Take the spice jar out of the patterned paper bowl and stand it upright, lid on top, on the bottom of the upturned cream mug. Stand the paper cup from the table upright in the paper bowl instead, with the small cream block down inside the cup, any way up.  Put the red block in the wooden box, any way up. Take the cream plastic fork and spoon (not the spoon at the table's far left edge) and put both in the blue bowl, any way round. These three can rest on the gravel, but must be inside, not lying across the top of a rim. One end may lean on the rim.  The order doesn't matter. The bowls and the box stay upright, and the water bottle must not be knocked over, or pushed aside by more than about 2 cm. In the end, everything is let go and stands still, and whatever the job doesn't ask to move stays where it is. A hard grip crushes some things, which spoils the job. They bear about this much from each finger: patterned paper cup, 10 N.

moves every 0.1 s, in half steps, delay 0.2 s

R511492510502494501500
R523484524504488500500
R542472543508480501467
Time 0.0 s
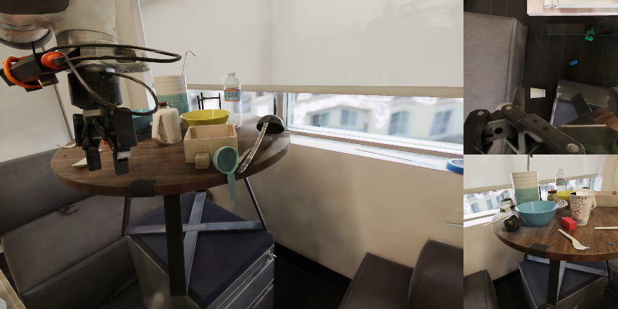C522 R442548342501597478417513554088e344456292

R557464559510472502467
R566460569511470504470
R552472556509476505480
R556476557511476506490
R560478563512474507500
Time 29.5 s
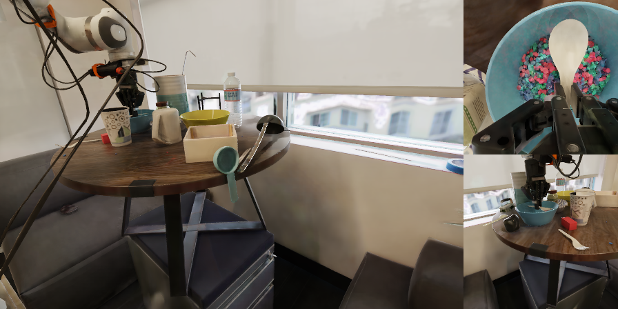C522 R401549475500600499411500546012e380459359

R487508501
R487508500
R485506499
R487504500
R490500498
R492496497
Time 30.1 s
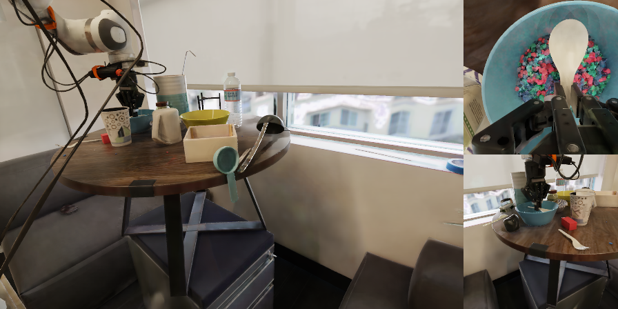C522 R400550476500600500412500547012e380459360

R497496497
R500496496
R500496496
R500496496
R499496497
hold
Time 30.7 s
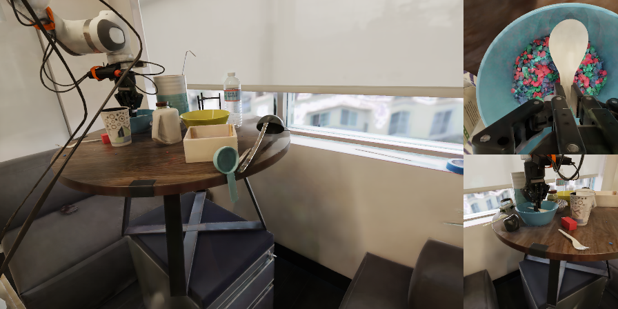C522 R399550476500600500412500547012e380459359

hold
hold
hold
R500500500500502500514
R500500500500502500514
R500500500500500500514
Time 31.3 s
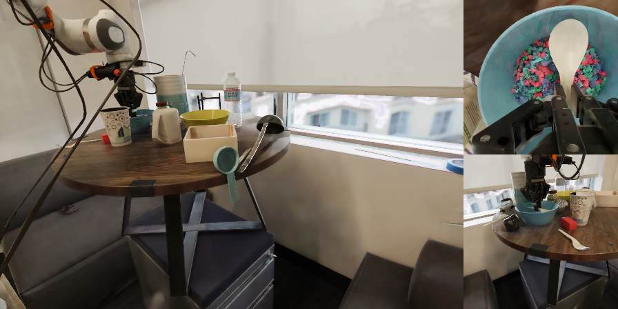C522 R399550475500600500412500547012e380458359

R500500500500500500505
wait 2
R501482498500502500500
R501464498500504500500
R482436474500514500514
R461412449497524501514
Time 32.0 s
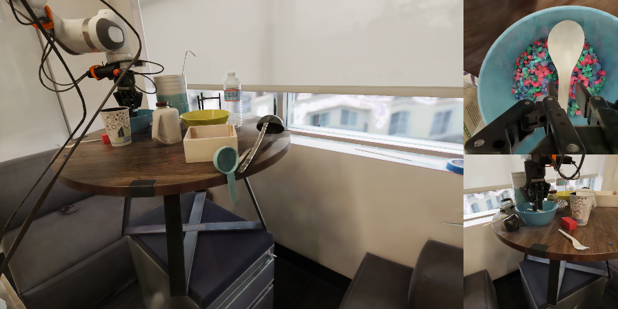C522 R399549476500600501412500547026e379458358

R444426426497526503511
R433450411497526503500
R429476403497522503500
R443492419497518503500
R444502422497516503500
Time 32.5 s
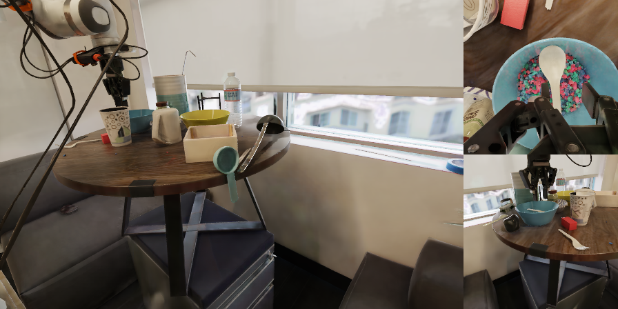C522 R393537468502600502419500559040e375453349

R443506423499518504500
R437510421500518504500
R446506437502514505500
R448506440502514505500
R451506443503514503500
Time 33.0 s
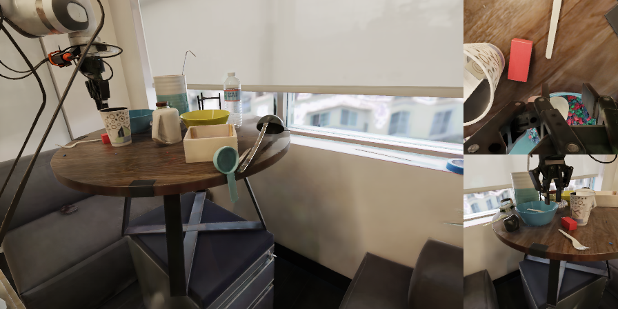C522 R383538454502600499426502567040e370449337

R453508448503514503500
R457506456505512504500
R460504464504510506500
R467500473504508506500
R473498481502506505500
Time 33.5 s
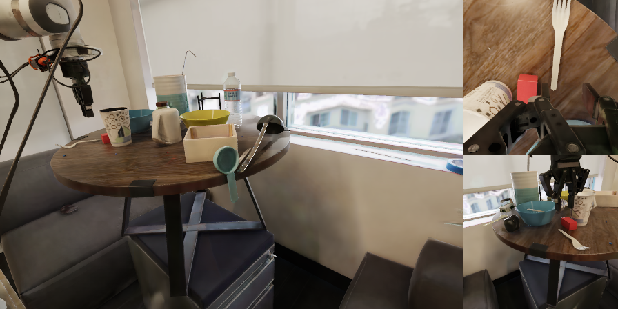C522 R376540444502600498431503573040e366448328

R473498486502504505500
R474498490502504505500
R473498492504504506500
R473498492504504506500
R473498492504504506500
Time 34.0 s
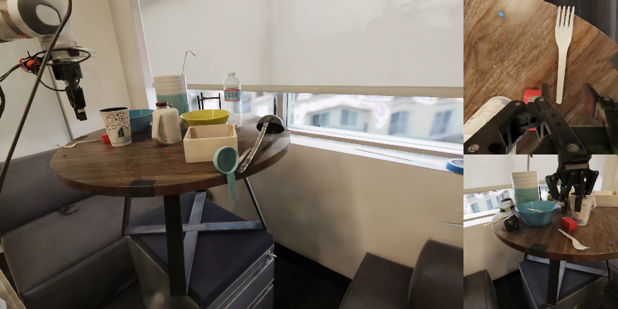C522 R374541439502600498434503575040e364447323

R476494495502502505500
R480492501
R483492505
R485492507
R485492507
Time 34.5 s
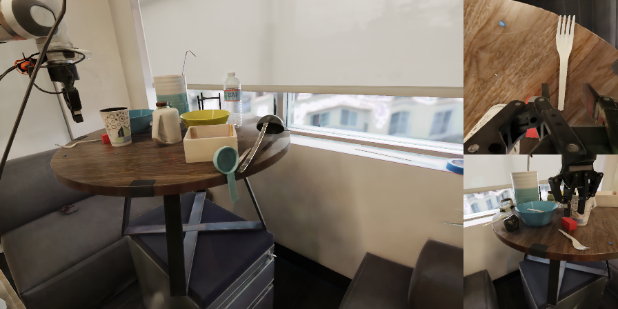C522 R372542437502600499435502576040e363447321

R485492507
R486492508
R491492507
R496494505
R500496504
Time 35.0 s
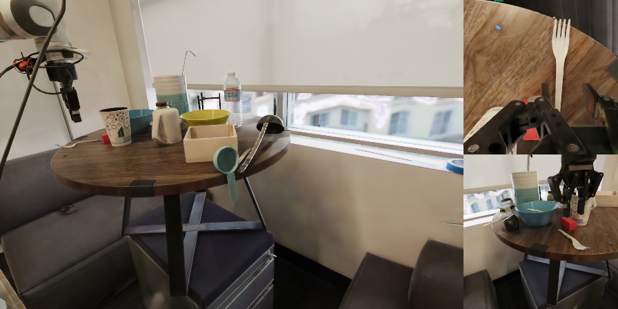C522 R370542437501600499435501576040e363447320

R501498503
hold
hold
hold
hold
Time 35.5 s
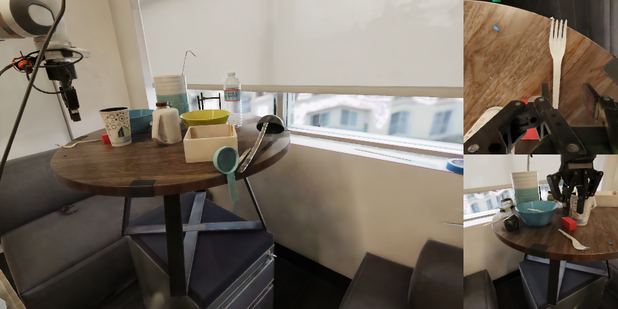C522 R370541437500600500435500576040e363447320

hold
R499510502
R500520500
R502546501
R502568501
R502564501
R501564498
R501558498
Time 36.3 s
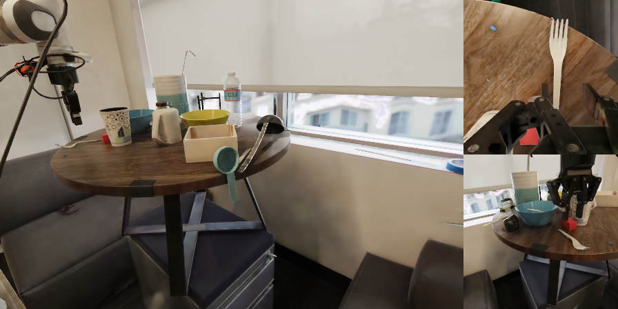C522 R370546438499600500436500576040e363447322

R501554498
R501548498
R501536498
R501530498
R501528498
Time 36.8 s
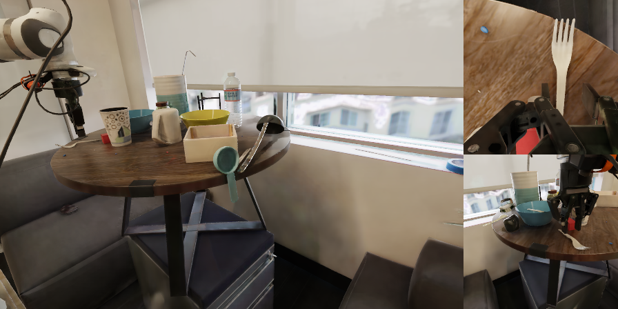C522 R370555438499600499436500576040e365447325

R501528498
R501530498
R501528498
R503524499
R503522499
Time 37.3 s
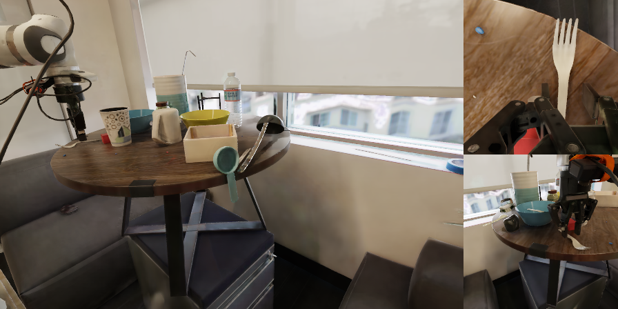C522 R370558438498600499436499577040e365448327

R503518499
R503514499
R503512499
R503510499
R503510499
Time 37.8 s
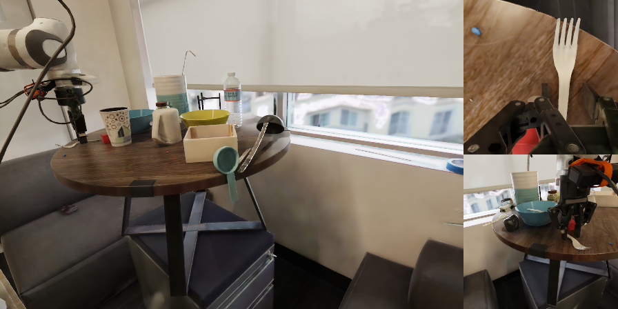C522 R370560438498600499436499577040e365448327

R503510499
R501510496
R503508497
R504504500
R504500500
R504498500
R504498500
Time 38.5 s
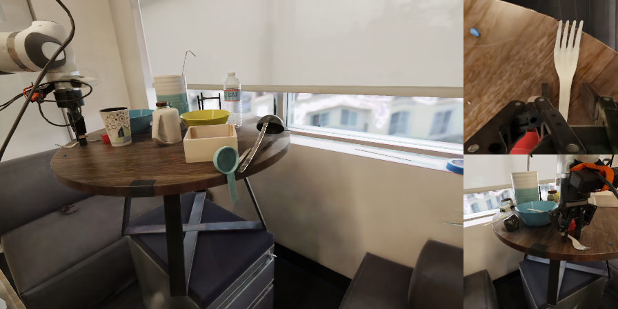C522 R370561437499600500435500576040e365448328

R504498501
hold
R500498500500500500460
R500500500500500500460
R500500500500500500464
